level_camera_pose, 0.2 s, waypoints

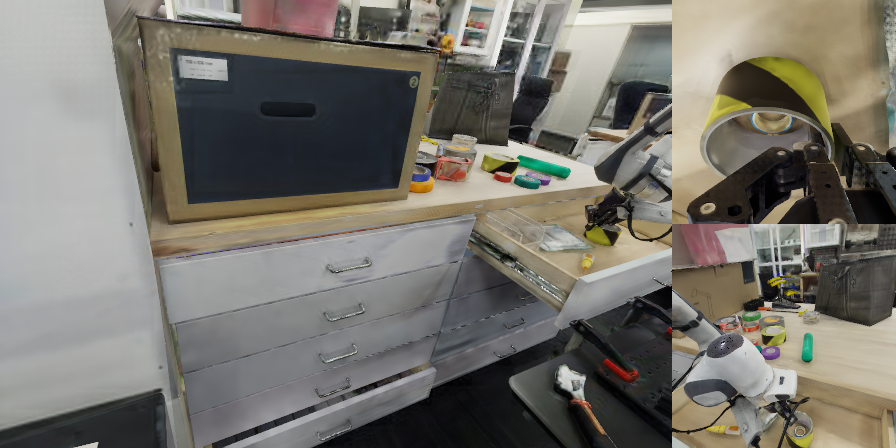R 875 422 928, 3 92 39, -100 0 10, 9. Camera 311, 5 47 88, 100 -10 0
R719605482503592539400500510009

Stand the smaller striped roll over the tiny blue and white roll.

R718602483503591540400499509030
